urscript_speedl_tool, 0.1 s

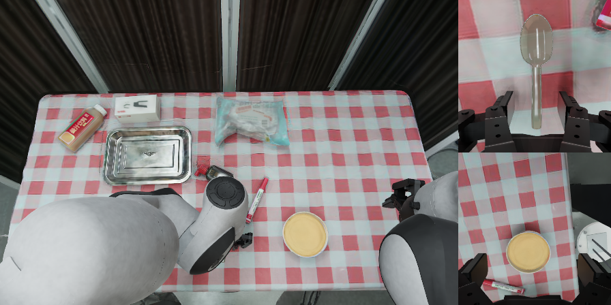R 293 585 84, -2 100 0, -15 -1 -99, 85. L -13 859 87, -2 99 -17, 99 0 -13, 42. Camera 882, 0 93 38, 100 0 0

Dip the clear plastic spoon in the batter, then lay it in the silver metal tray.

speedl(in_tool([0.000, 0.000, 0.000, 0.00, 0.00, 0.00]), a=5) # right
rq_move(0) # right
speedl(in_tool([0.000, 0.000, 0.000, 0.00, 0.00, 0.00]), a=5) # left
rq_move(249) # left
